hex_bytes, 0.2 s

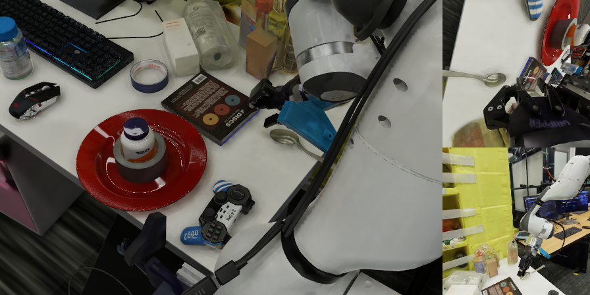R 86 809 748, -59 76 28, -77 -63 8, 51. Camera 875, 1 77 63, 100 -1 0

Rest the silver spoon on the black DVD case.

81378C7988C18AF6926E5
